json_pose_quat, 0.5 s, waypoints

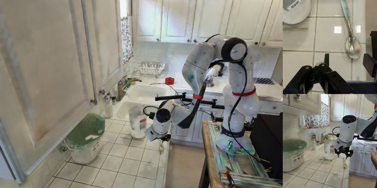R 437 77 117, 9 -49 -87, -99 -1 -10, 62. Camera 375 924 856, 17 -88 -44, -98 -19 0
{"arm": {"position": [0.437, 0.077, 0.117], "rotation": [0.142, 0.677, -0.690, 0.214], "gripper": 0.062}}

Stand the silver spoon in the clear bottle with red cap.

{"arm": {"position": [0.412, 0.038, 0.038], "rotation": [0.225, 0.708, -0.618, 0.257]}}
